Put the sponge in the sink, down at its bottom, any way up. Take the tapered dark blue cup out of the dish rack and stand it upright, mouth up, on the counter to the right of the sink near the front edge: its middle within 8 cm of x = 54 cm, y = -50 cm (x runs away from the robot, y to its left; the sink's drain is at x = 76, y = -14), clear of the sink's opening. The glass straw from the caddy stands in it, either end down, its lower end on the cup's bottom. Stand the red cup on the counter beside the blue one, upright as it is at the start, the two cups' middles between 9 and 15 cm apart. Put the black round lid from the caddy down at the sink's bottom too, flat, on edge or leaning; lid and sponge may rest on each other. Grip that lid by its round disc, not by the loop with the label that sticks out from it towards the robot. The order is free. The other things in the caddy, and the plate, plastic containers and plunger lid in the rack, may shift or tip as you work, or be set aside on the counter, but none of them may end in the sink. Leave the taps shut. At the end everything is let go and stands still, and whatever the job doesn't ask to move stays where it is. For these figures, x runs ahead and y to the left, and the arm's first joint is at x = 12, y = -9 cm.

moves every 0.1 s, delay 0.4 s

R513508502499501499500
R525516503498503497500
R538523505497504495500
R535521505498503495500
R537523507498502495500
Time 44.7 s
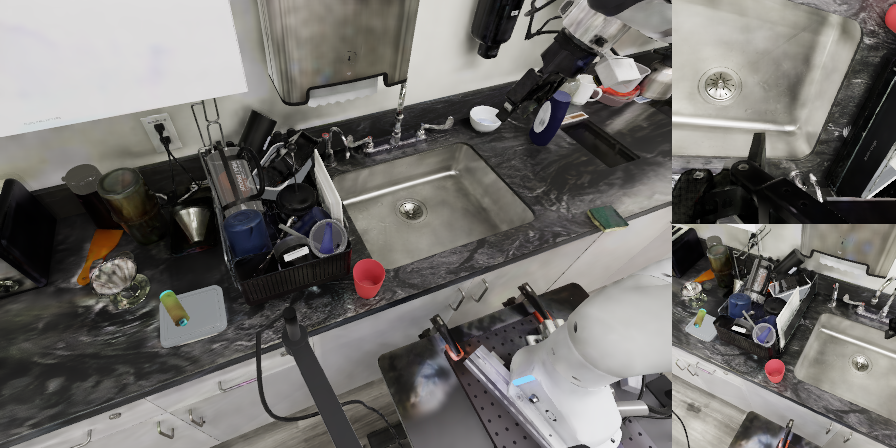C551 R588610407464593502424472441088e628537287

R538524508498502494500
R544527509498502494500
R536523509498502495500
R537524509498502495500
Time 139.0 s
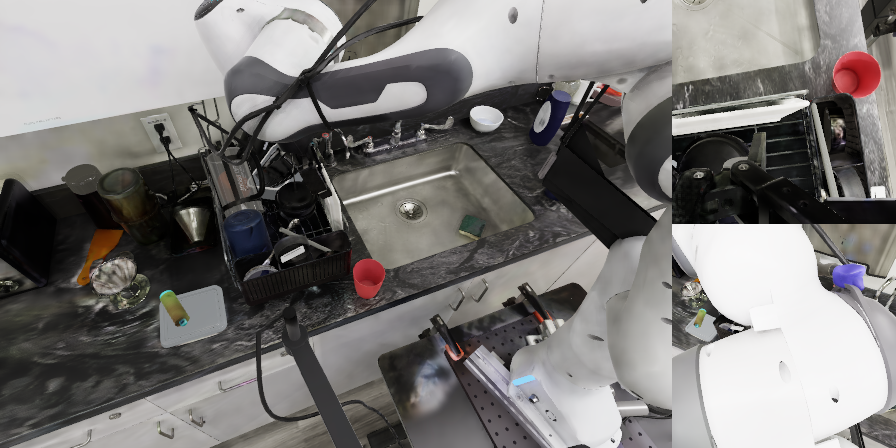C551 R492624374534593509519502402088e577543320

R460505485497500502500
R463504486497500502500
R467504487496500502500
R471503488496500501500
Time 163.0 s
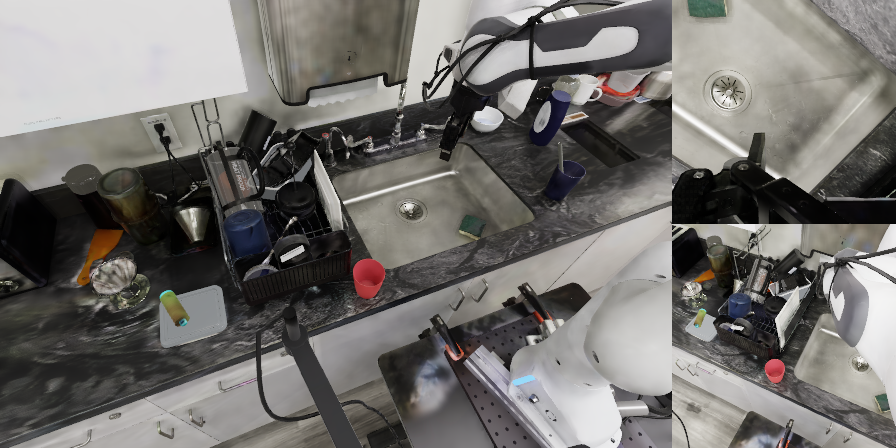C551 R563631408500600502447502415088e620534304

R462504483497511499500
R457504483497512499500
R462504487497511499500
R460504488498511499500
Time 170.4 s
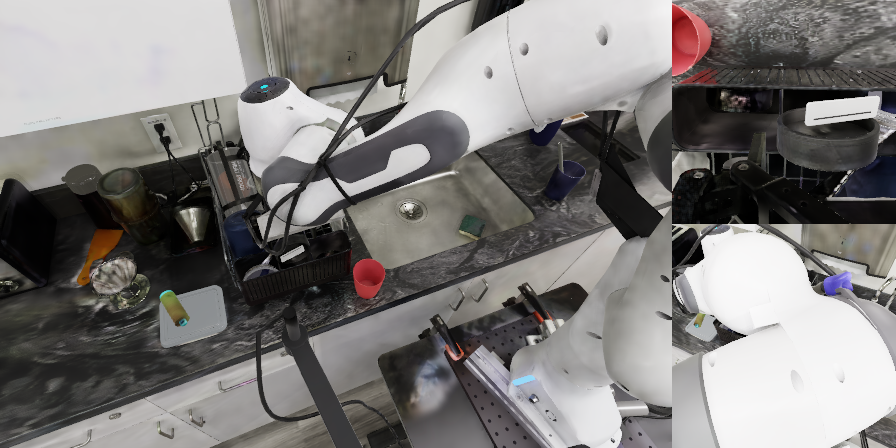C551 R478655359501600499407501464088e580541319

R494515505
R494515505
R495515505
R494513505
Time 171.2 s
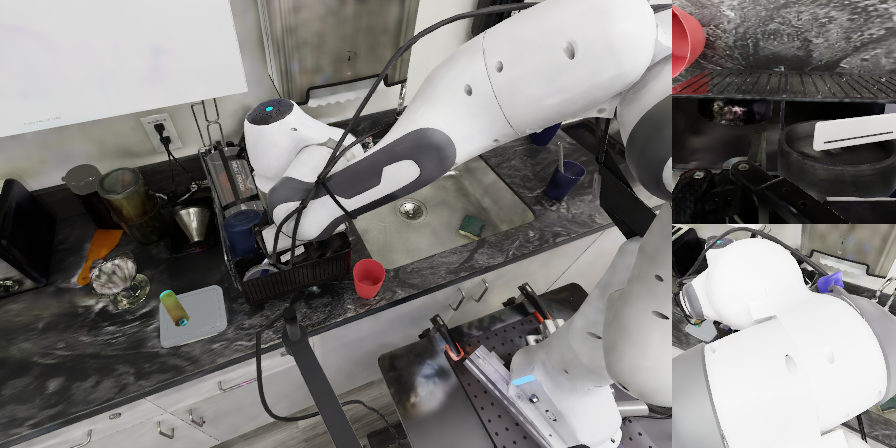C551 R479661359501600499407501464088e578542321

R494505504
R495505504
R496504503
R497502502
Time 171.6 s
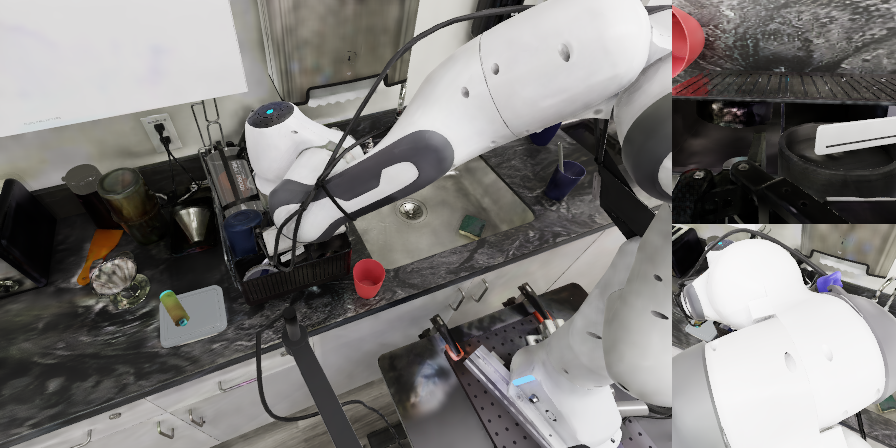C551 R478662359501600499407501464088e578543321

R497500501
R498498500
R498498500
R498498500
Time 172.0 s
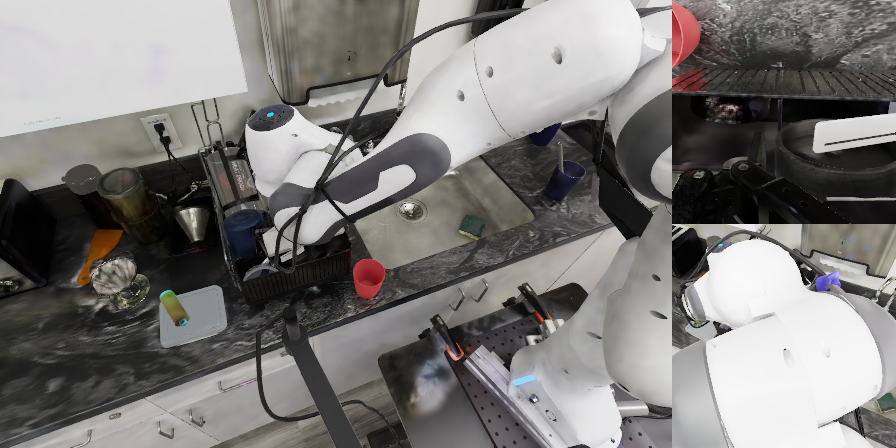C551 R478663360501600500407500463088e577543321

hold
hold
hold
hold
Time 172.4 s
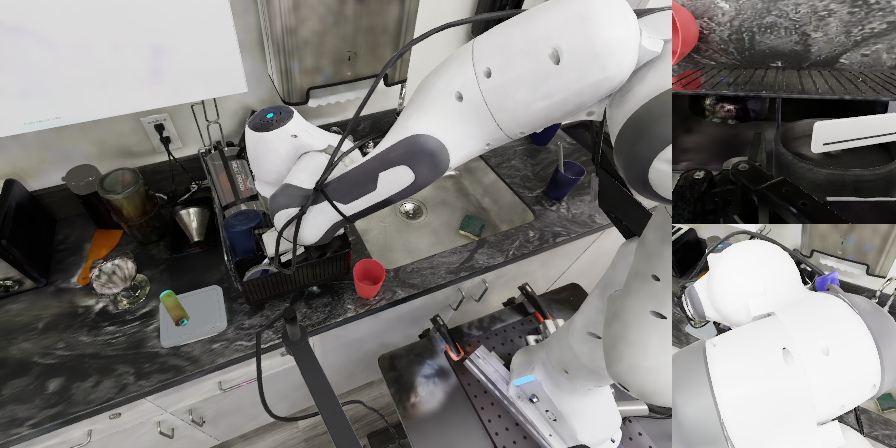C551 R477663360500600500407500463088e577543322

hold
R501500500500500500460
R501500500500500500460
R501500500500500500460
R500500499500500500460
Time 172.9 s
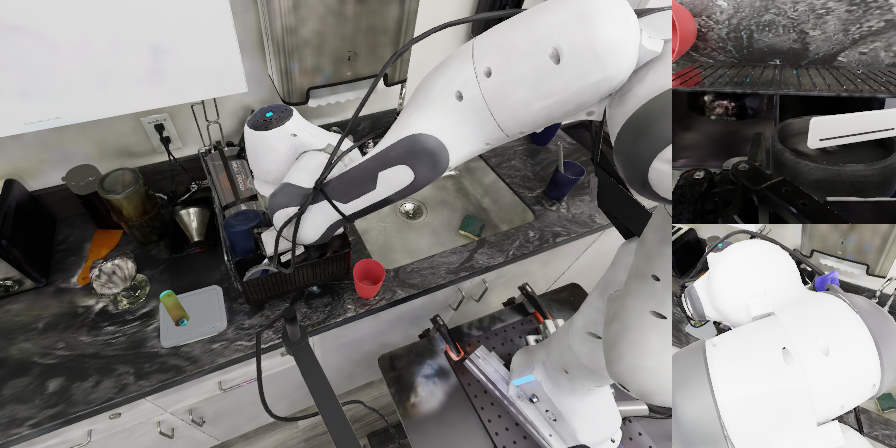C551 R477663360500600500407500463087e577543322

R500500499500500500460
R500500499500500500460
hold
hold
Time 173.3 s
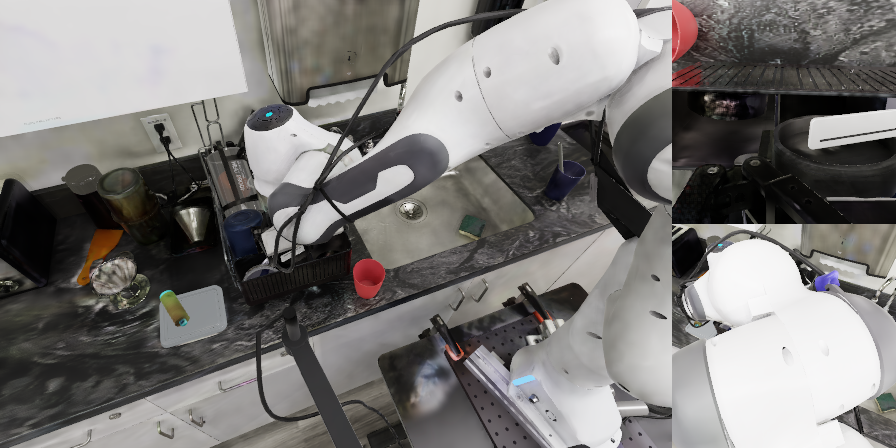C551 R477663360500600500407500463078e577543321

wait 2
R503476499
R506453499
R519448504
R532450508
R543461511
R552478514
R557491514497498500490
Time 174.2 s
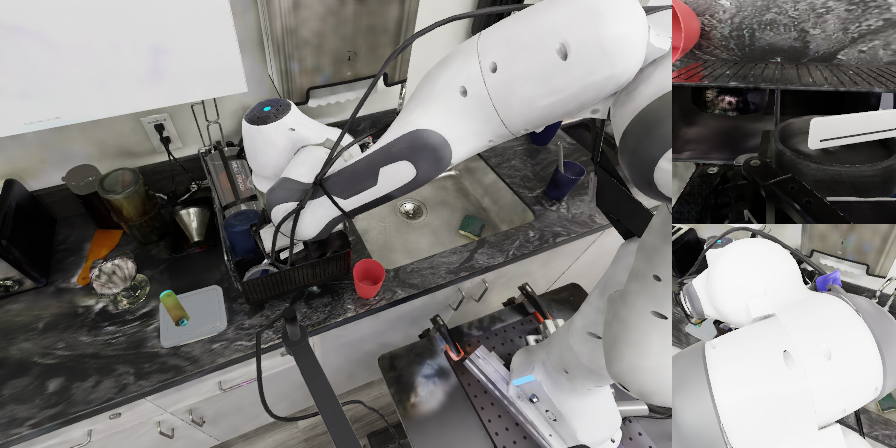C551 R477656361500600501407501463078e580542320

R559498513497498500490
R548500507497498501490
R546500506497498502490
R546500506497498503490
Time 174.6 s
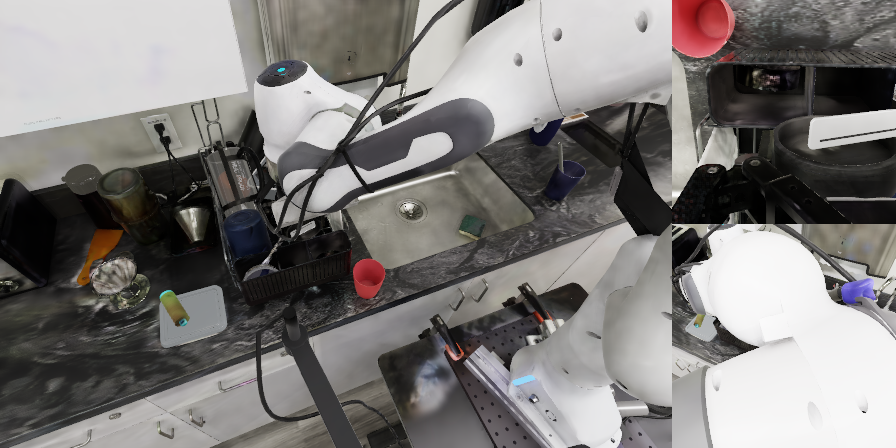C551 R487647366501600503407502464078e588538317

R549501509497498503490
R540500507498499504490
R540503509497499504490
R541506509497499504490
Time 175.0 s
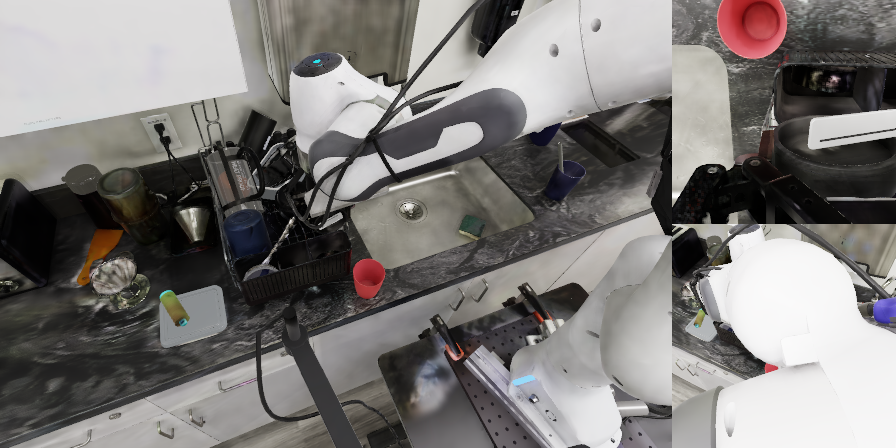C551 R500648371504600502407504464078e594536315

R544509512496498504490
R536508510497498504490
R535511511496499503490
R534515512494499503490
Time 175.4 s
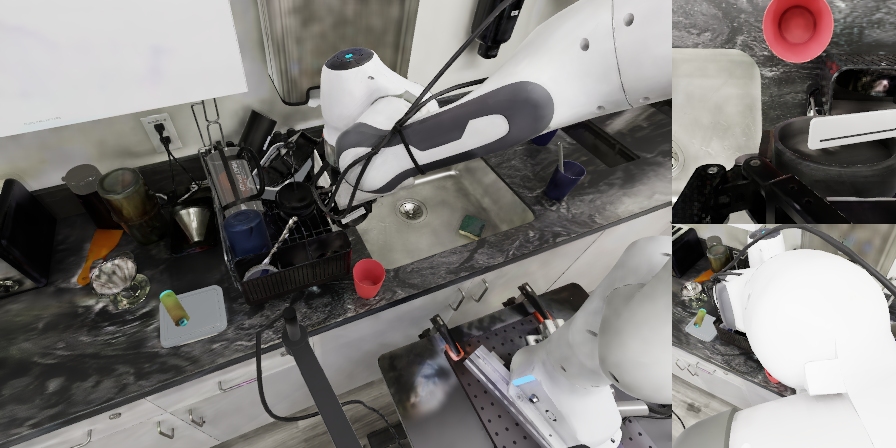C551 R511649375505600500407504464078e599535313

R536520514493499502490
R529517512494499503490
R527523514493499502490
R524528515491499501490
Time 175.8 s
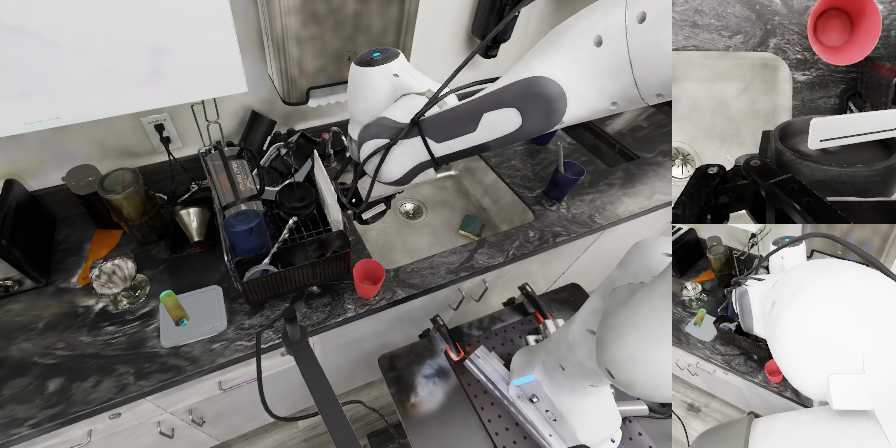C551 R522652380506600497407504464078e602534313

R525533518490499500490
R519529515491499501490
R517529518491499501490
R516530520490499501490
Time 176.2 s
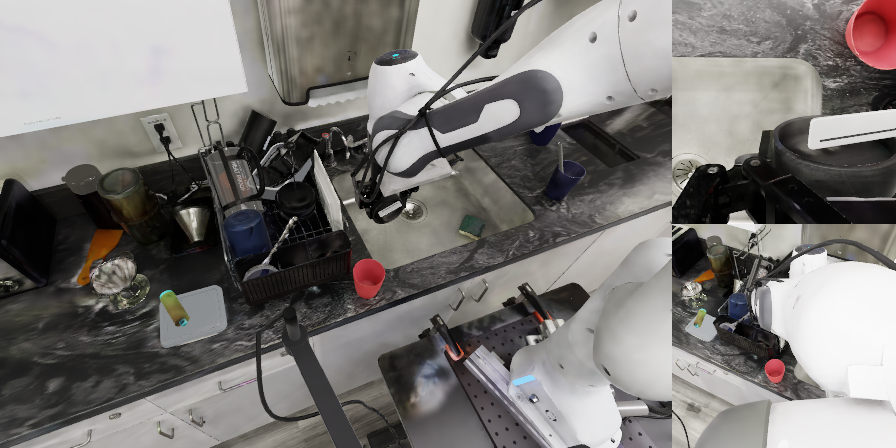C551 R531658385507599492407504464078e601535316

R518533523489500500490
R514527519490500500490
R515529519489500499490
R515530519488500499490
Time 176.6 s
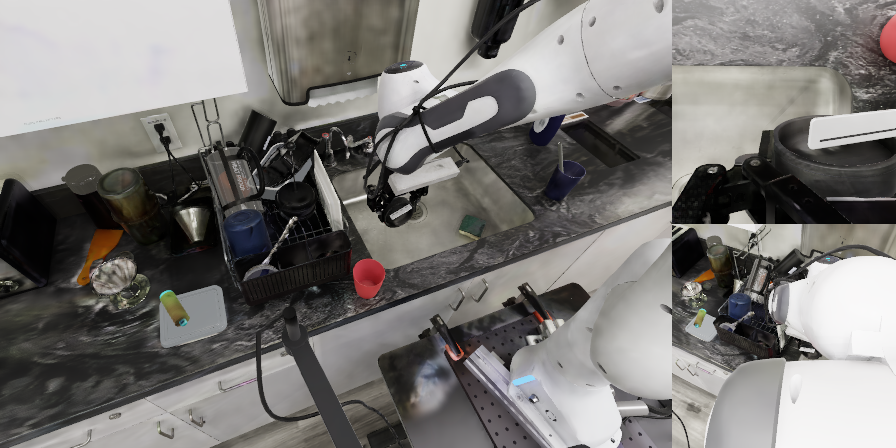C551 R539667389510598484407503464078e597537322

R517533521487500499490
R514527518489500500490
R514530518489500501490
R513532518489500501490
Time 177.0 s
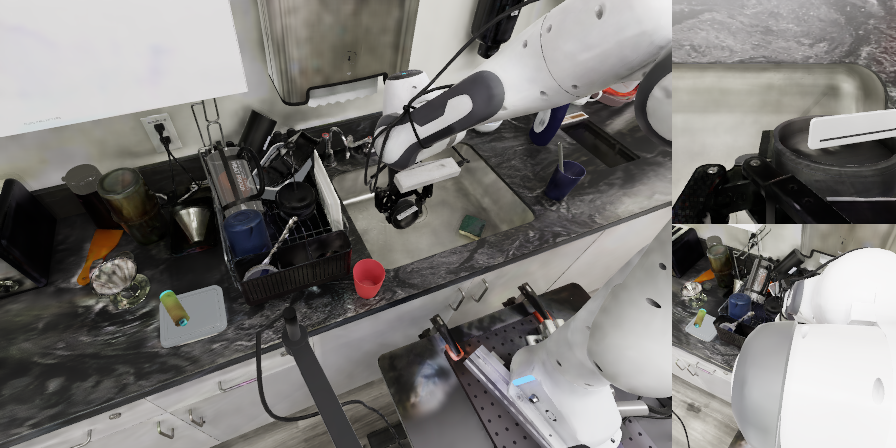C551 R546677395513596475407504464078e590541332

R514535519489500501490
R511529516491500501490
R509533515491500501490
R508536514491500502490
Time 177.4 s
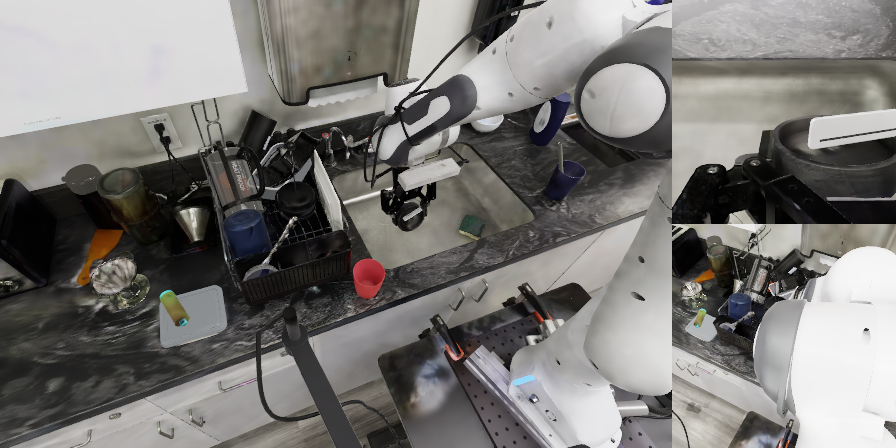C551 R551686401516593468407504464078e585547341

R508540514491500502490
R506533512492501502490
R505536510493501502490
R502539508494501503490
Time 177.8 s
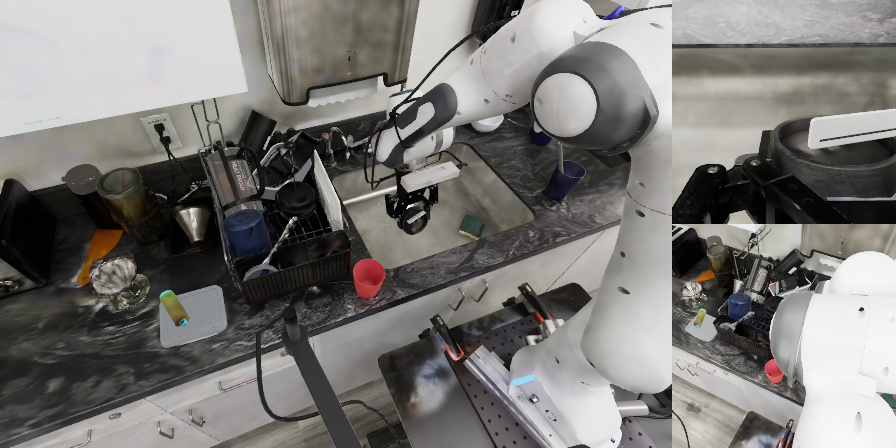C551 R556696405519591462407504464078e581554349

R501543507494501503490
R499536506495501504490
R497538507496501504490
R496538507497501505490
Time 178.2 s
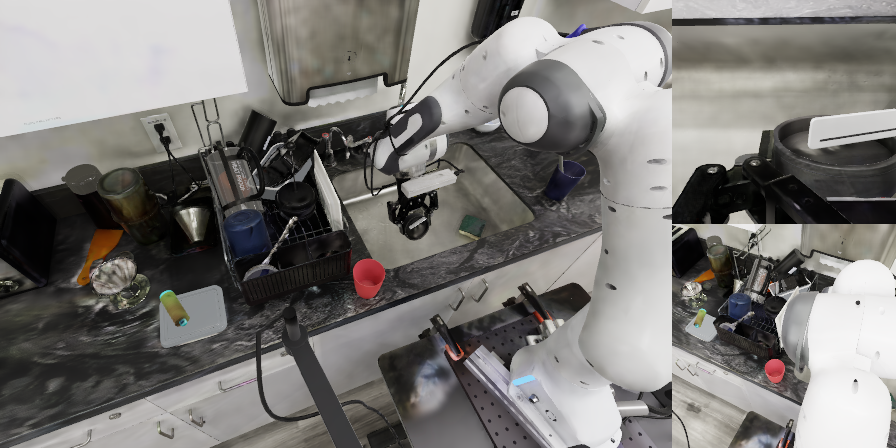C551 R559705407521588458407505464078e577561356

R494537507498501505490
R494534507498501506490
R494530506498501506490
R494520506499501506490
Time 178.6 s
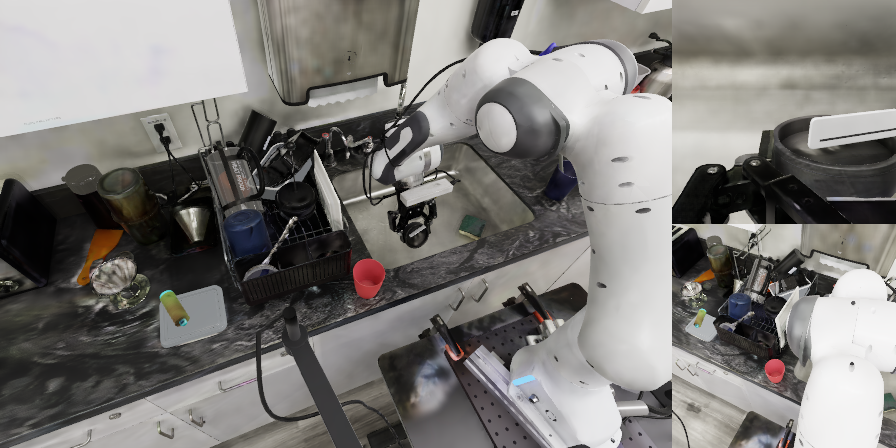C551 R560717407523586455407505463078e574570362

R494516506499501506490
R493514505499502506490
R493513505499502506490
R493513504500502506490
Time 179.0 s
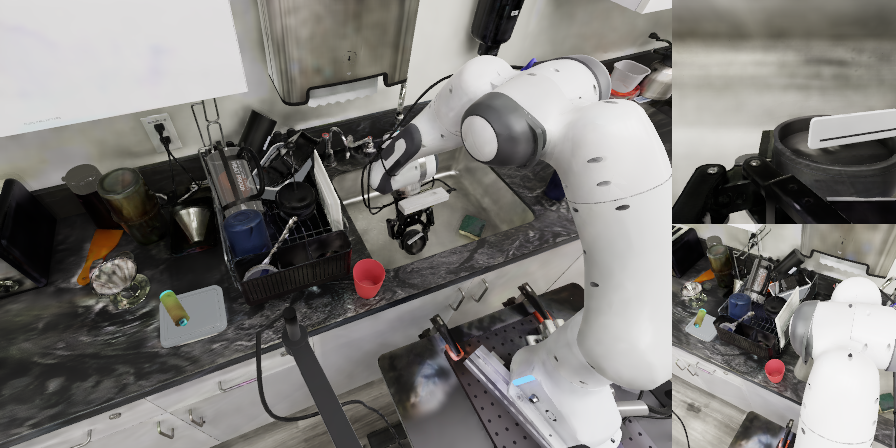C551 R561725408523586454407505463078e572576365

R494513504500502506490
R494513503499501506490
R494512503499501505490
R494509504499502506490
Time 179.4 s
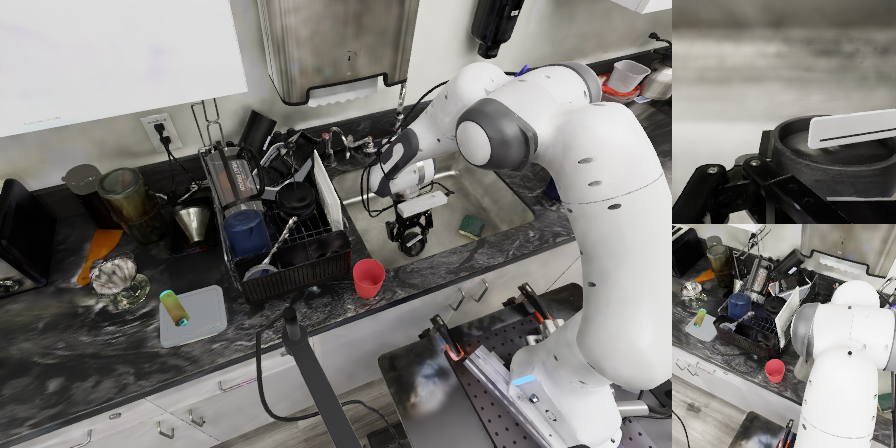C551 R561728408523586454407505463078e572579366

R494506504500502506490
R494504503500502506490
R494502503500502506490
R494502502499502506490
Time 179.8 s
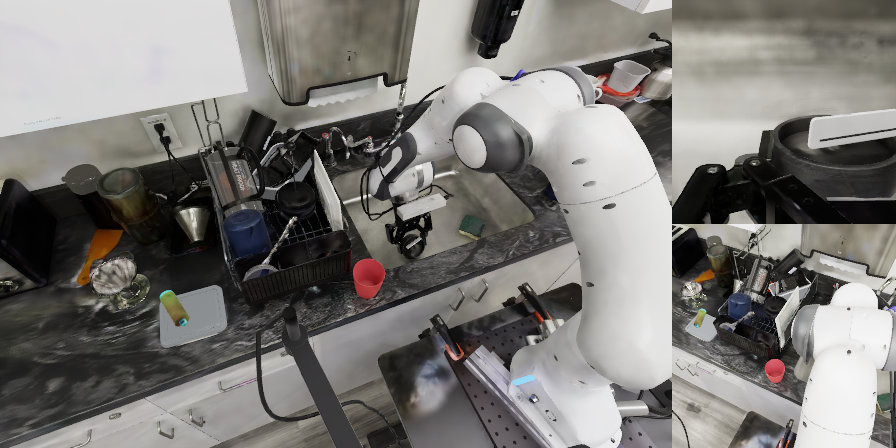C551 R561731408523586454407505463078e571581367

R494502502499502506490
R496502502499501505490
R498501502
R498501501
